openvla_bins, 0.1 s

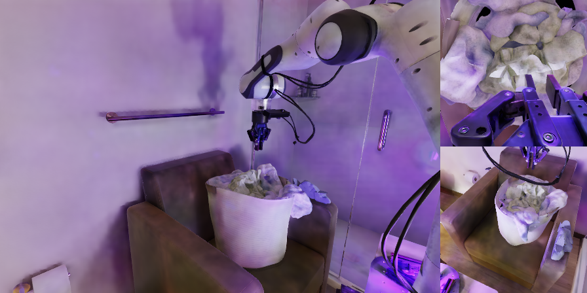R 178 5 985, -1 98 21, -79 13 -60, 20. Camera 439, 1 -97 -23

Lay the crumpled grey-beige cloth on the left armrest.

133 134 141 127 119 127 126
